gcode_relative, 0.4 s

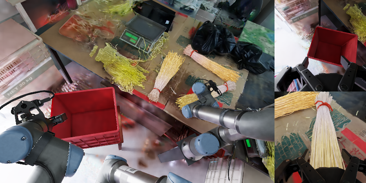R 296 -626 57, -2 -67 -74, -100 3 0, 88. L 371 379 416, 48 0 -88, 3 -100 1, 88. Camera 80 176 1060, 39 -27 -88, -41 -91 9

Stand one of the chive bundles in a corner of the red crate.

T1 G91 G1 X-0.3 Y-14.4 Z-15.4
